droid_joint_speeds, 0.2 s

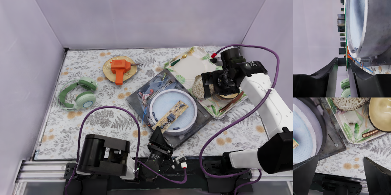R joints 8 79 73 -60 -1 0, 286 -261 180, 40 6 -91, 15 -99 0, 84. L joints -96 113 27 83 -69 83, 143 -13 115, 90 -43 -2, -5 -5 -100, 17. Camera -127 25 847, 51 2 -86, 0 -100 -2

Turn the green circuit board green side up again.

[0.00, 0.00, 0.00, 0.00, 0.00, 0.00, 0.00, 0.00, -0.26, 0.17, -0.21, -0.07, -1.80, 1.00]
